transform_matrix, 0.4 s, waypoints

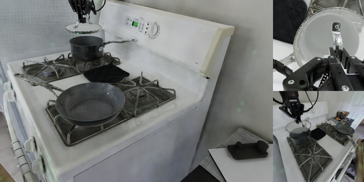R 633 288 221, -1 0 -100, -10 99 0, 16. Camera 68 -462 412, 68 50 -53, 62 -79 5
matrix: -0.995 -0.101 -0.007 0.633 -0.101 0.995 0.001 0.288 0.007 0.002 -1.000 0.221; gripper: 0.016

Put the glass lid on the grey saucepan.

matrix: -0.995 -0.102 -0.006 0.641 -0.102 0.995 0.004 0.289 0.005 0.004 -1.000 0.193; gripper: 0.000
